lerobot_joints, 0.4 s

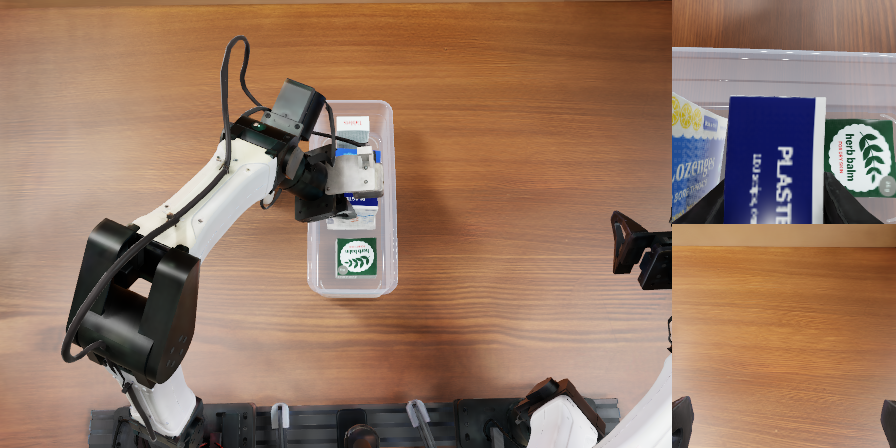R joints -54 55 43 -35 -46 -37, 248 -381 228, 86 3 -51, 3 -100 -1, 94. L joints -26 108 75 -43 31 62, 324 4 102, -3 -56 -83, -100 1 2, 39. Camera 31 27 911, 30 0 -95, -2 -100 0
{"right_j1.pos": -53.6, "right_j2.pos": 54.6, "right_j3.pos": 42.7, "right_j4.pos": -34.6, "right_j5.pos": -46.0, "right_j6.pos": -37.2, "right_grip.pos": 99, "left_j1.pos": -25.7, "left_j2.pos": 108.3, "left_j3.pos": 75.4, "left_j4.pos": -42.6, "left_j5.pos": 30.9, "left_j6.pos": 61.5, "left_grip.pos": 41}

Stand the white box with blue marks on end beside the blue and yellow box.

{"right_j1.pos": -53.6, "right_j2.pos": 54.6, "right_j3.pos": 42.7, "right_j4.pos": -34.6, "right_j5.pos": -46.0, "right_j6.pos": -37.2, "right_grip.pos": 100, "left_j1.pos": -25.5, "left_j2.pos": 108.7, "left_j3.pos": 75.4, "left_j4.pos": -42.3, "left_j5.pos": 31.1, "left_j6.pos": 61.8, "left_grip.pos": 39}
